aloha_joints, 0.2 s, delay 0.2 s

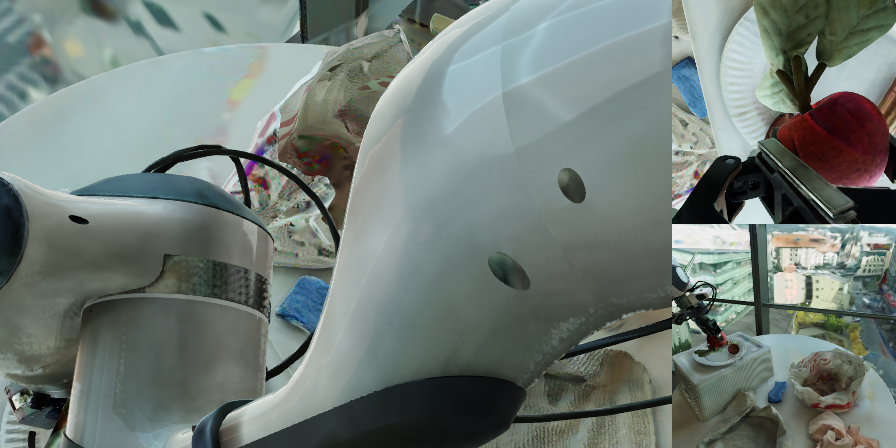R joints 56 40 -26 -99 -10 139 56, 608 328 234, 26 -26 -93, 25 95 -19, 67. Camera 216 475 846, 48 -47 -74, -70 -72 0
[0.978, 0.700, -0.448, -1.725, -0.173, 2.422, 0.981, 0.77]

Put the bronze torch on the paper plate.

[0.954, 0.730, -0.424, -1.740, -0.142, 2.485, 0.985, 0.32]
